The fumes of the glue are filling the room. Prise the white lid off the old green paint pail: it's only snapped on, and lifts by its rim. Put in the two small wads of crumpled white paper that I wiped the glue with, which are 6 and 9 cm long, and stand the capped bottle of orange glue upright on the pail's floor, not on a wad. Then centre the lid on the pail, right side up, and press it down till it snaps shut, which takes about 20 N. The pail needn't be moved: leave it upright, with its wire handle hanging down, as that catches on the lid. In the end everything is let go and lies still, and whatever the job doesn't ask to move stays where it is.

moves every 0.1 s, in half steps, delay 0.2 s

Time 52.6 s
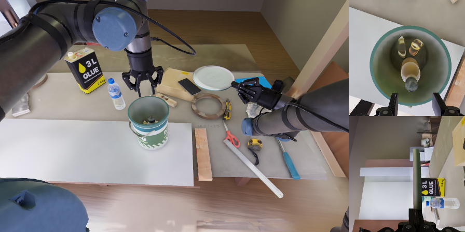C548 R557613395421498562498600501004 L469606369500600500595500530048

R378514456500474500497
R366514451500472500497
R358516448500470500497
R358518448500470500497
R360518450500470500497
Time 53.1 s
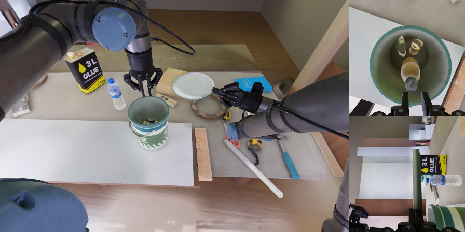C548 R532615386411497546498600501004 L469606369500600500595500530020

R358518450498470500497
R370516455500474500497
R380514458500476500497
R416524472500482500497
R442534480500488500497
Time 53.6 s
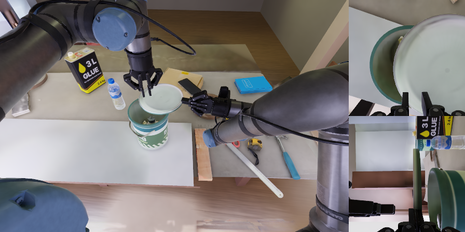C548 R503618375404498526498600501004 L469606369500600500595500530020

R477540494
R488536497
R500530502
R500526502
R500514502
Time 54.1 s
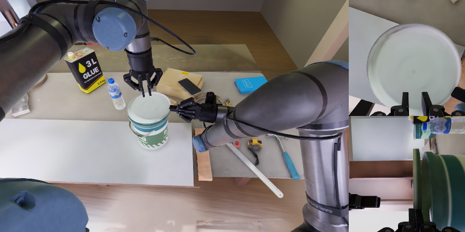C548 R490625371402497518498600501004 L469606369500600500595500530020

R500506502
hold
hold
R500500500500500500514 L499514506
R500500500500500500510 L497528510
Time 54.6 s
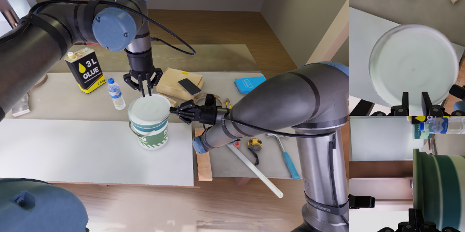C548 R490628371402498518498600501004 L469606369500600500595500530020

R506500499500500500510 L494554518
R514500497 L492568521
R542498480500508500500 L494576522
R566496466498512500500 L494572518
R587486436498522498500 L497562510
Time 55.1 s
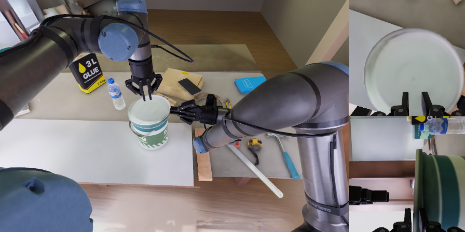C548 R492628370402498518498600501013 L468616372500600500595500530020

R590478418498526498500 L498554504
R581476413500528496500 L500538500
R567480428500524498500 L500528500
R545486452500516498500 L500518500
R529490467500510500500 L500516500
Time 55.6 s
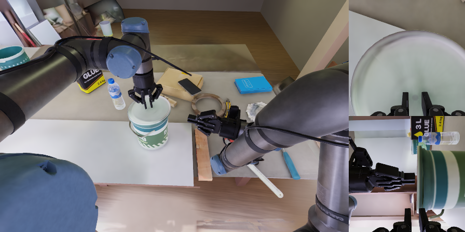C548 R510624355406499535499600500013 L468627374500600500595500530020

R514494485 L500514500
R507498493 L500514500
L500512500
L500506500
L500504500
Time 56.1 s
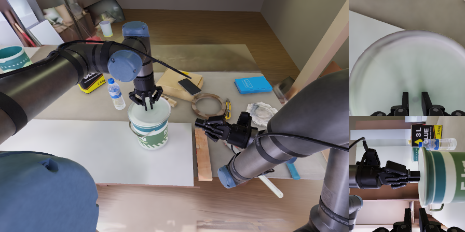C548 R515623350409500541500600500013 L468630374500600500595500530020

L500504500
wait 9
R500500500500500500540 L500490500498500500540
R500500500500500500540 L500474500498500500540
R500500500500500500540 L500436500500500500540
R500500500500500500540 L500408500500500500540
R500500500500500500540 L500394500502500500540
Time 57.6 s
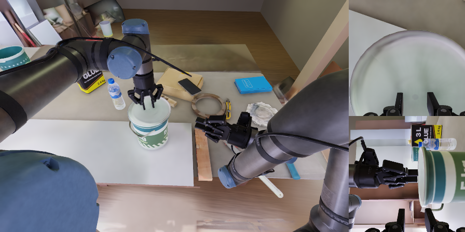C548 R515623350409500541500600500035 L468627374500600499595500530041

R500500500500500500532 L500402502500500500527
R500500500500500500519 L500430500500500500514
R500500500500500500506 L500452502
L500482500
L500492502
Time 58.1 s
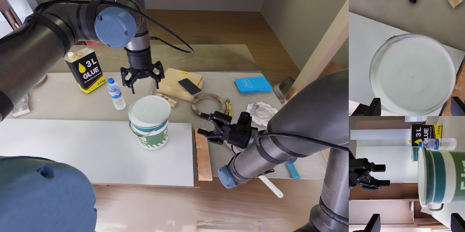C548 R515623350409500541500600500087 L468607374500600499595500530087

hold
hold
hold
hold
hold
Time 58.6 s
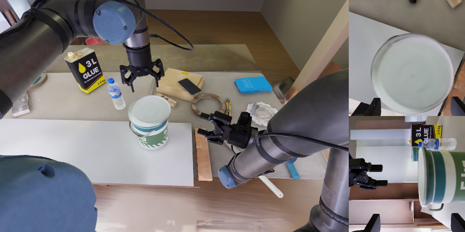C548 R515623350409500541500600500087 L468605374500600499595500530087

hold
hold
hold
hold
hold
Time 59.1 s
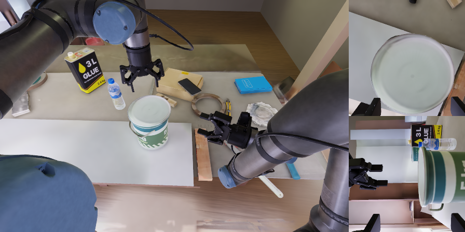C548 R515623350409500541500600500087 L468605374500600499595500530087

hold
hold
hold
hold
hold
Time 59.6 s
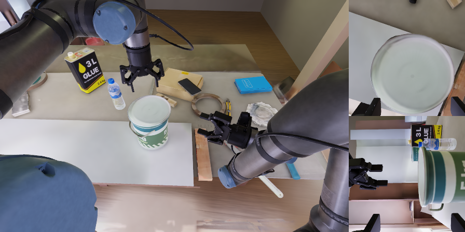C548 R515623350409500541500600500087 L468605374500600499595500530087

done
